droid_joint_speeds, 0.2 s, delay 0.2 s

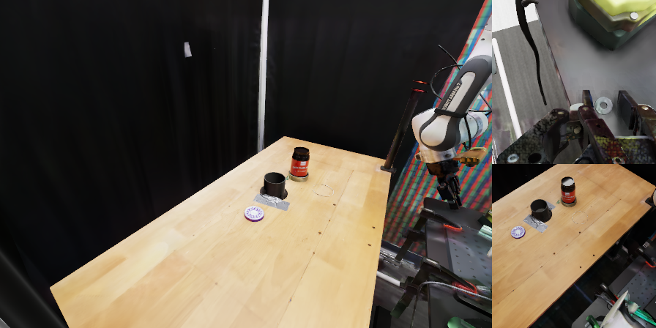R joints -24 21 -22 -152 -12 141 -20, 130 -241 3, -54 16 -83, 28 96 0, 32. Camera 363 662 460, 55 -69 -48, -78 -63 1

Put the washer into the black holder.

[0.00, 0.01, 0.00, 0.00, 0.00, 0.00, 0.00, 0.64]
